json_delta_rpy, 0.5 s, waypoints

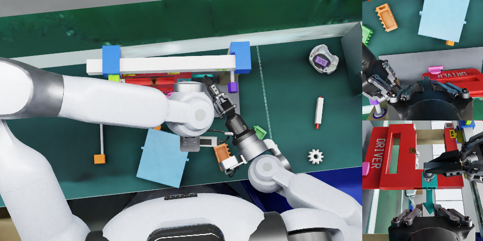R 405 -103 188, 91 42 0, 0 0 100, 21. L 348 -44 193, 27 -2 -96, 11 99 0, 13. Camera 120 -3 1273, 17 -2 -99, -11 -99 0

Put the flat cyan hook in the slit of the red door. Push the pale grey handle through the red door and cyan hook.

{"right": {"position": {"x": 0.6, "y": 11.0, "z": 0.0}, "rotation": {"roll": 0.1, "pitch": 0.1, "yaw": 0.0}, "grip": 0.00}, "left": {"position": {"x": 0.1, "y": -0.2, "z": 0.2}, "rotation": {"roll": 0.0, "pitch": -0.1, "yaw": 0.0}, "grip": 0.00}}
